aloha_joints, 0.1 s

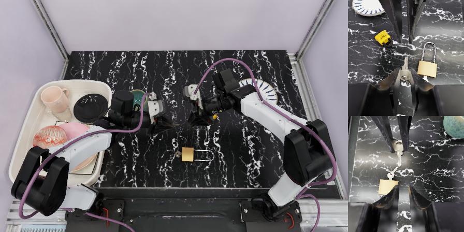R joints 27 95 70 -34 -52 -48, 277 -27 165, -8 85 -52, 100 6 -5, 16. L joints -27 78 40 12 50 24, 265 42 171, 18 -94 -29, -98 -17 -6, 18. Camera -176 11 962, 51 2 -86, 1 -100 -2
[-0.465, 1.362, 0.690, 0.214, 0.873, 0.416, 0.21, 0.478, 1.657, 1.219, -0.586, -0.910, -0.840, 0.18]

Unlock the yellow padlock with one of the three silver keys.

[-0.454, 1.144, 0.572, 0.066, 0.853, 0.433, 0.00, 0.480, 1.673, 1.305, -0.731, -0.749, -0.712, 0.18]
